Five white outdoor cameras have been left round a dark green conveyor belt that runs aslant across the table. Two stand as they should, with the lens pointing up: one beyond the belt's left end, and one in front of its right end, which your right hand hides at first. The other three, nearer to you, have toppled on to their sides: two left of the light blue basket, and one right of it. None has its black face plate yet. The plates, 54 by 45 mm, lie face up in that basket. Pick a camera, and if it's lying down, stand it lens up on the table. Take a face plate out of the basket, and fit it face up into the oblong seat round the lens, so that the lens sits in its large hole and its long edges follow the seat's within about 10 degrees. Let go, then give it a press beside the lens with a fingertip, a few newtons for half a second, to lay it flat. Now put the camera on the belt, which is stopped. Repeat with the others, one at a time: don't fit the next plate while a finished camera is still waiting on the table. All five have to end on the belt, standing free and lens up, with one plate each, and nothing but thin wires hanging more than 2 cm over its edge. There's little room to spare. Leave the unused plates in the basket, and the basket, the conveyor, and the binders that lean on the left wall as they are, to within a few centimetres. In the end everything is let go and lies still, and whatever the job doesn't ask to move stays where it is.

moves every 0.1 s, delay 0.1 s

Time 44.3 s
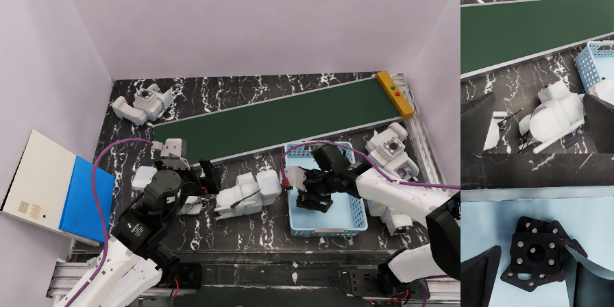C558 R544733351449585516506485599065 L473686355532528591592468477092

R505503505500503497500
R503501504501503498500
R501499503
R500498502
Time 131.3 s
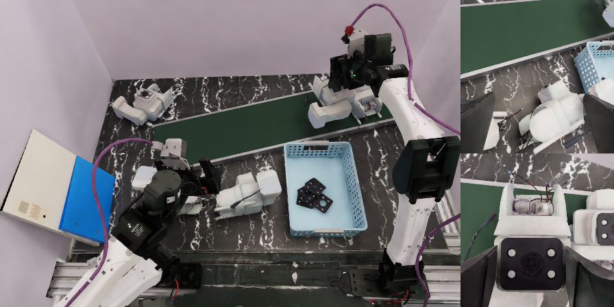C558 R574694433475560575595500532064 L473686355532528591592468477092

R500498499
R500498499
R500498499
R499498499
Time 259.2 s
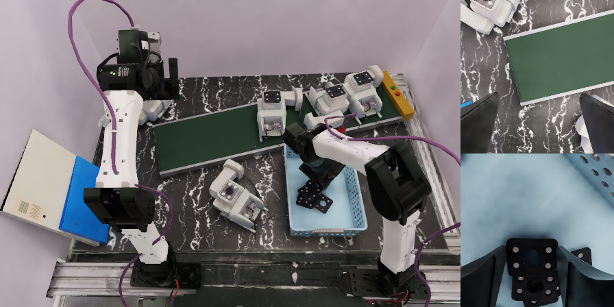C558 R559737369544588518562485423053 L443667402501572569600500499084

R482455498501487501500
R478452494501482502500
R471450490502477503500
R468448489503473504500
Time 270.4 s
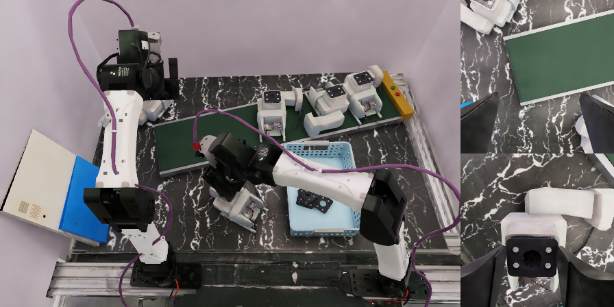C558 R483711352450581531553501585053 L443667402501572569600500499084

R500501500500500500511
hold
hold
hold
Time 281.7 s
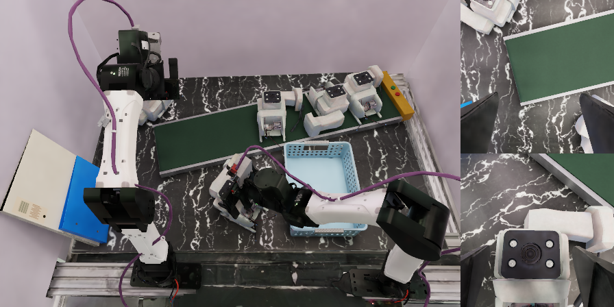C558 R485717351421537549553500585088 L443667402501572569600500499084

R497504501
R498502501
R498503501
R499503501
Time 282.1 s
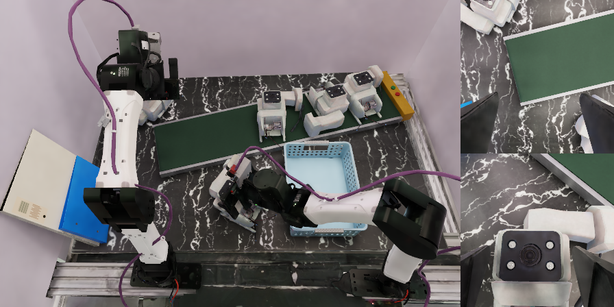C558 R484717352421537549553500585088 L443667402501572569600500499084

R499503500
R499504500
R500504499
R501504499
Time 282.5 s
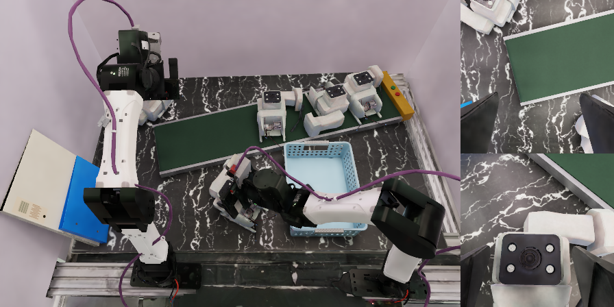C558 R484717352420535549552500585088 L443667402501572569600500499084

R502504499
R502504499
R502503499
R501502499
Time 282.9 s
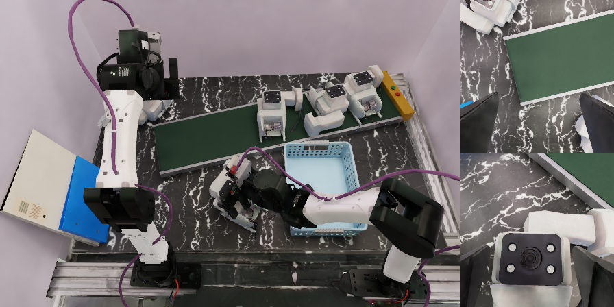C558 R484718352420535549552500585088 L443667402501572569600500499084

hold
hold
R501501500500500499460
R501501500500500499460
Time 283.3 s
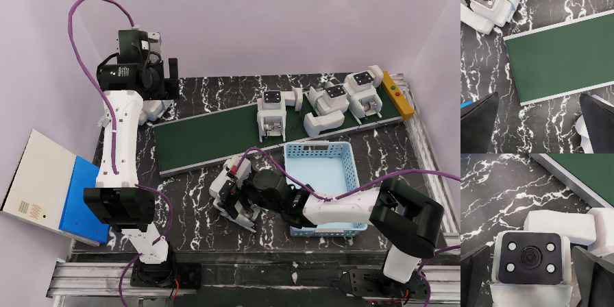C558 R484718352420535549552500585083 L443667402501572569600500499084

R501501500500500499460
R501501500500500499460
R501501500500501499460
R501501500500501499460
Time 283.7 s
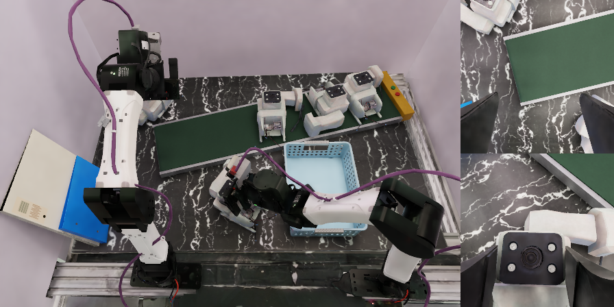C558 R484718352420535549552500586064 L443667402501572569600500499084

R501497500
R500493500
R499483501
R498474501
R497459502
R497444503
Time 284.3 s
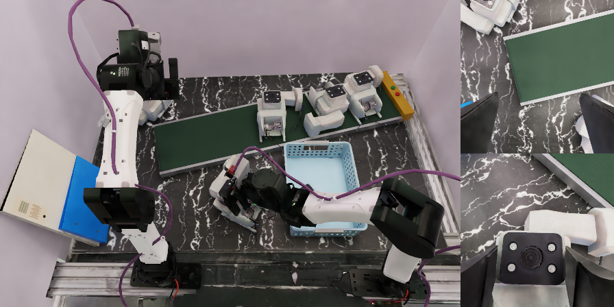C558 R484718352421538548551499586064 L443667402501572569600500499084

R498428507501501503490
R497412511503501507490
R496420511504501509490
R500417514504501510490
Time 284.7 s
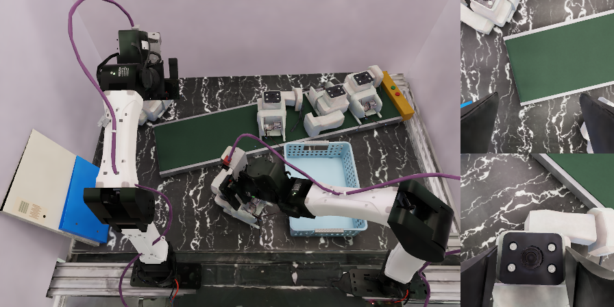C558 R485709353424544547552498585064 L443667402501572569600500499084

R504417515504501508490
R507413523503502507490
R505421519504502508490
R506418523505502509490
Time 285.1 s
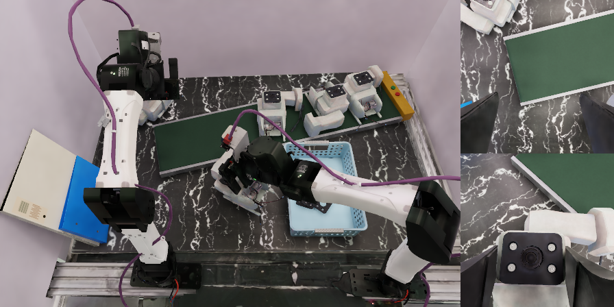C558 R486694359425544549555499584064 L443667402501572569600500499084

R504433526505504508490
R502440533504507507490
R498450531505507507490
R493472534504510505490
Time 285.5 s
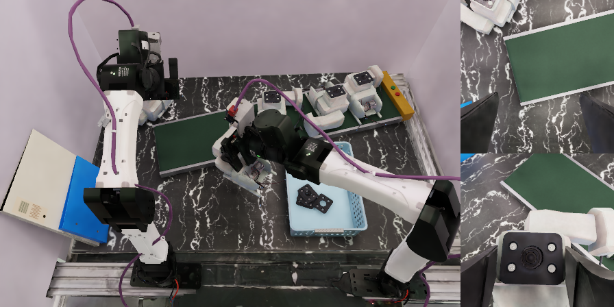C558 R488680368426541554559500581064 L443667402501572569600500499084

R491489536503513504490
R490491537504514504490
R489491542505516506490
R489487544507518508490
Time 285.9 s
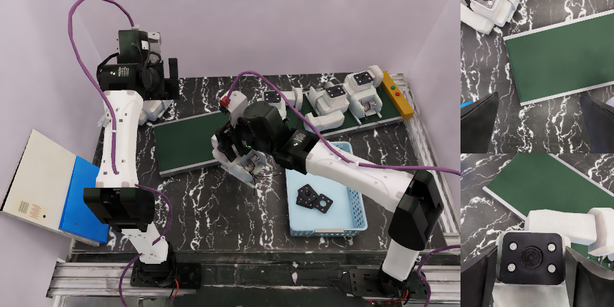C558 R486686376433545559566498575064 L443667402501572569600500499084

R487484547508519510490
R485482551509520511490
R484479554510521512490
R485476555510521512490
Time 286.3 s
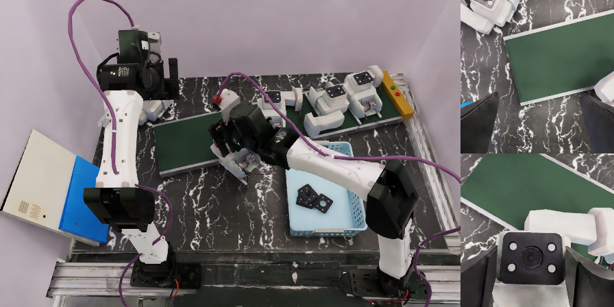C558 R483695387444548567575496566064 L443667402501572569600500499084

R486472557511522512490
R488468554511521512490
R492467549510520511490
R497469537508516510490
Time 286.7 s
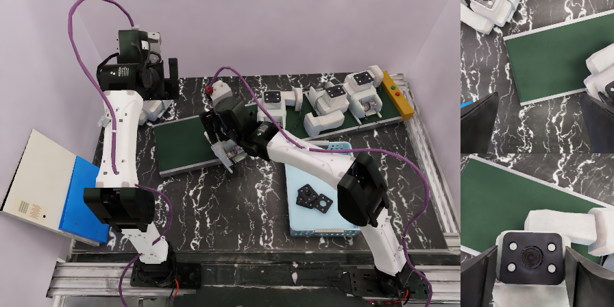C558 R478699401455544577585495552064 L443667402501572569600500499084

R500470531507514508490
R501471526506513507490
R500470525506512507490
R501471521506511507490
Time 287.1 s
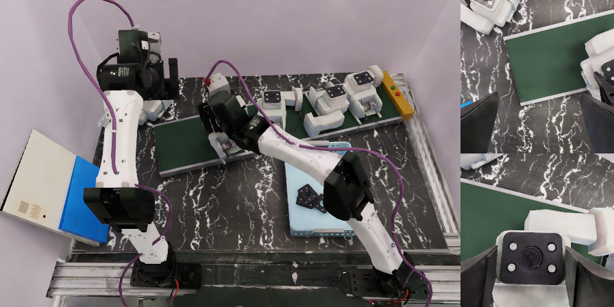C558 R477699409462542583590495544064 L443667402501572569600500499084

R502472518505509507490
R503473516505509507490
R502471516506508507490
R502471516506508507490
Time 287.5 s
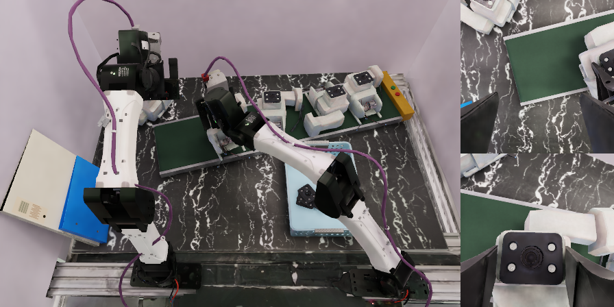C558 R476700413466542584592495539064 L443667402501572569600500499084

R502471515506508506490
R502471512506507507490
R504471509506506506490
R504471506505505506490
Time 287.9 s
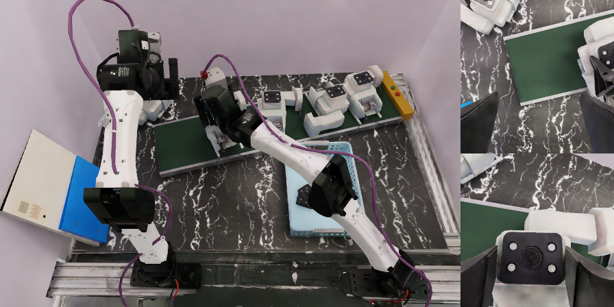C558 R475700416469542585593495537064 L443667402501572569600500499084

R504470507506505506490
R503469507506505507490
R502469507506505507490
R502471507506504507490
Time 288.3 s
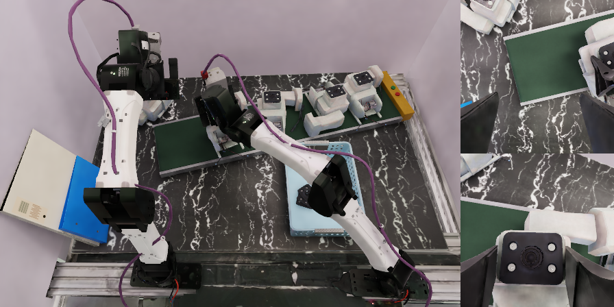C558 R476700416470542586593495535064 L443667402501572569600500499084

R501477505505503506490
R501489503503502503490
R500493501
R499494499
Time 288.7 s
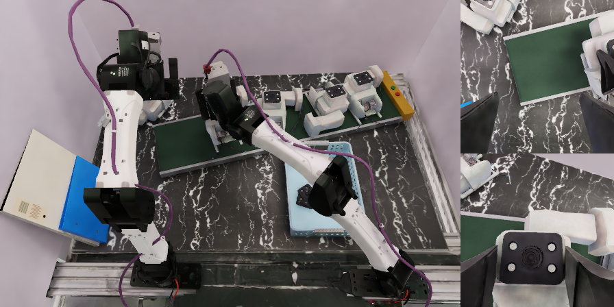C558 R477695418472537588595497532064 L443667402501572569600500499084

R498494499
R498495499
R499496498
R499496498
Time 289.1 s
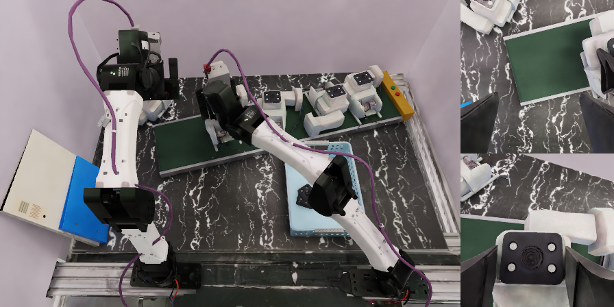C558 R477694418472536589595498531064 L443667402501572569600500499084

R499496498
R499496498
R499495498
R499495498
R500496498
R500496498
R500496498
R500500500
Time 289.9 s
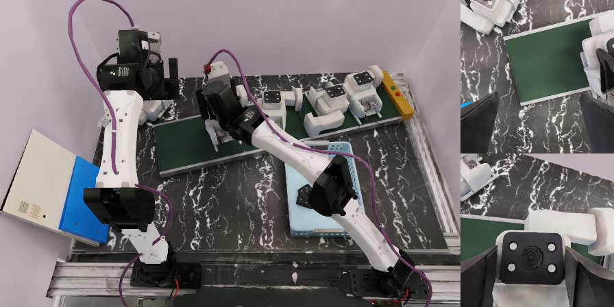C558 R477695418472536589595498531064 L443667402501572569600500499084

R500506501
R501517505
R501526509
R501522509
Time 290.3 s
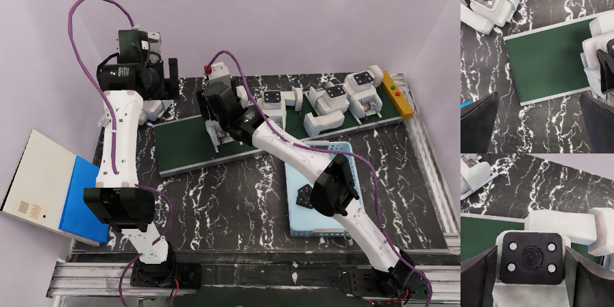C558 R477697418472537589595498531064 L443667402501572569600500499084

R501520511500499501490
R502516512
R501516512
R501519510
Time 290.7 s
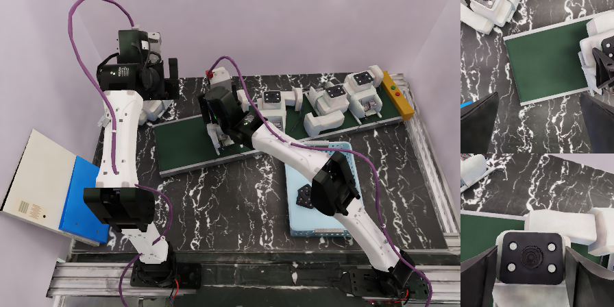C558 R477702419472537589595498531064 L443667402501572569600500499084

R501519508
R500517507
R500519506
R501521505
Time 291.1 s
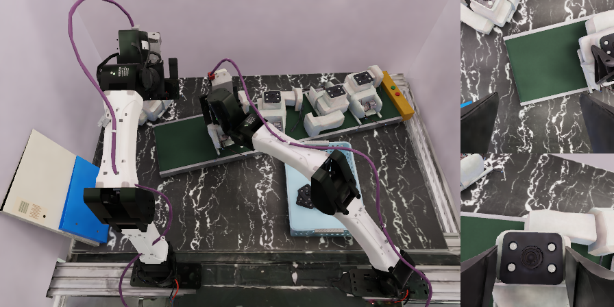C558 R478705421471536589595499531064 L443667402501572569600500499084

R501518505
R501516506
R500514506
R500513505
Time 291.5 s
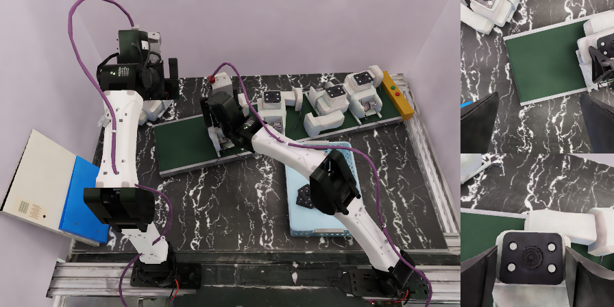C558 R478707421471536589595499531064 L443667402501572569600500499084

R501514505
R502515504
R502513504
R502513504
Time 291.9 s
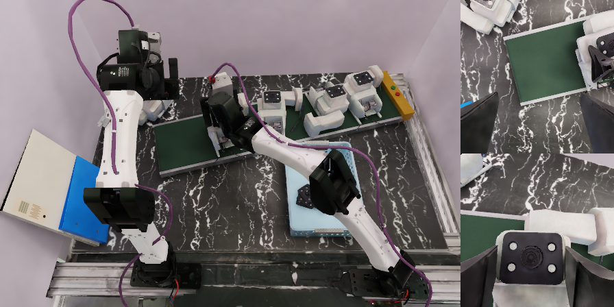C558 R477708421471535589595499531064 L443667402501572569600500499084

R502513504
R502512504
R501511503
R500509502
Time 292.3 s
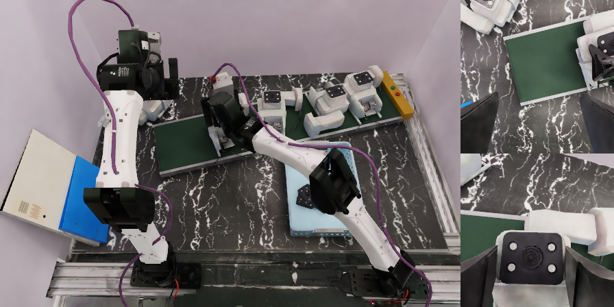C558 R478708421471536589595499532064 L443667402501572569600500499084

R499510500
R498510499
R498510499
R498509499
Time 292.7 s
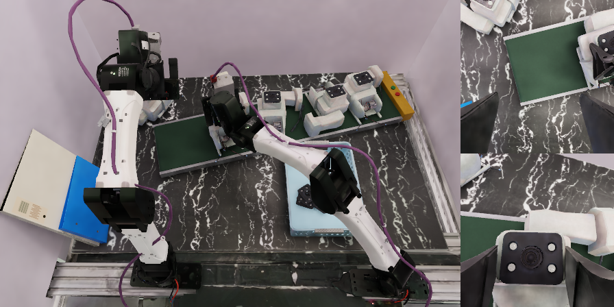C558 R478708422470535589595499532064 L443667402501572569600500499084

R499509499
R499508499
R499505499
hold
hold
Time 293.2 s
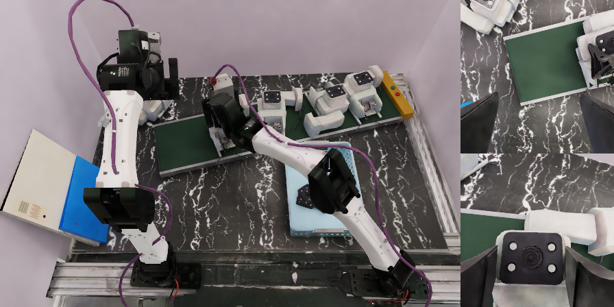C558 R478711422471536588595499532064 L443667402501572569600500499084

hold
hold
R499499499500499500526
R500499499500500500526
R500499499500500500525
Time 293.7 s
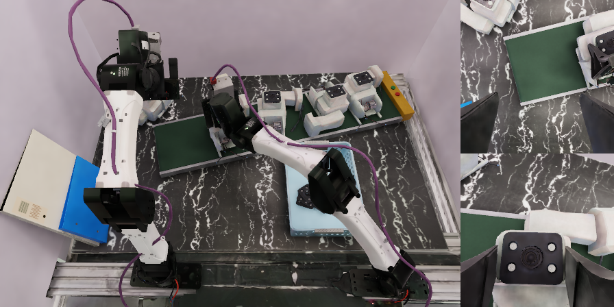C558 R478710422471536589595499532075 L443667402501572569600500499084

R501502498
R503505498
R503505498
R503505498
R502501496
R503498495
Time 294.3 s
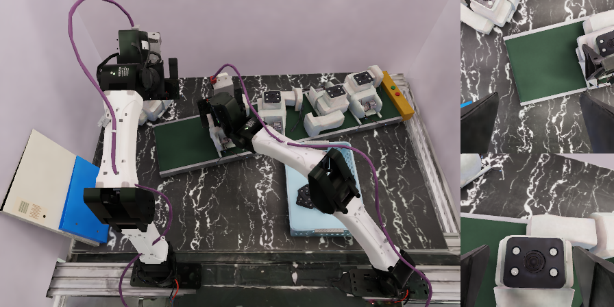C558 R478709423470534589595500532089 L443667402501572569600500499084

R503489494
R504479493
R508465487
R511450481
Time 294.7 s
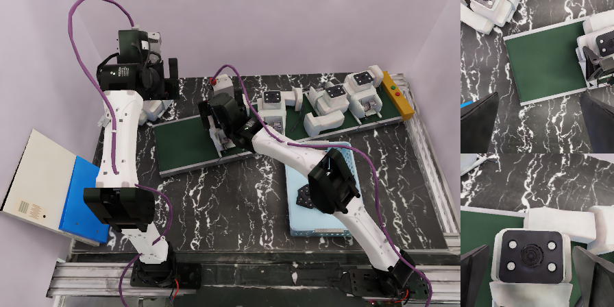C558 R479712422471538588595497532089 L443667402501572569600500499084

R517439475502501503500 L503501499500502500500
R521437469502501503500 L506502498500503500500
R520450472501502503500 L507503497500504500500
R526465474499504502500 L512506495500507500480
